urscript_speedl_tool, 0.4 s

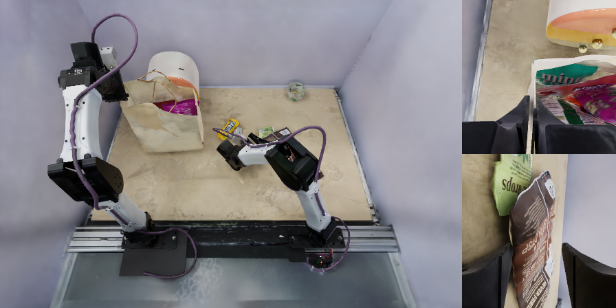R 160 812 479, 62 28 73, 35 -93 6, 57. L -379 571 544, -11 73 68, 98 -2 18, 4. Camera 857, 0 88 48, 100 0 0

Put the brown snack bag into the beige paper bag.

speedl(in_tool([-0.006, 0.004, 0.011, 0.00, 0.00, -0.02]), a=5) # right
rq_move(109) # right
speedl(in_tool([0.000, 0.000, 0.000, 0.00, 0.00, 0.00]), a=5) # left
rq_move(255) # left
